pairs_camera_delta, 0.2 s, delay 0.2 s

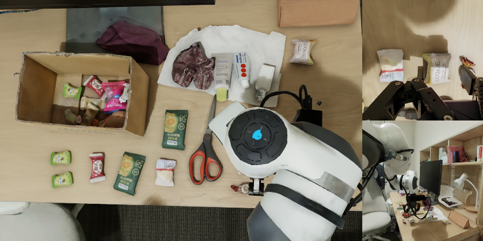R 157 84 789, 19 19 96, -7 98 -18, 54. Camera 868, -15 -17 -97

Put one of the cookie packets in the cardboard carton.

position x=-11 y=+0 z=-4 rotation rx=+0.8 ry=-3.2 rz=-1.9 grip=+1
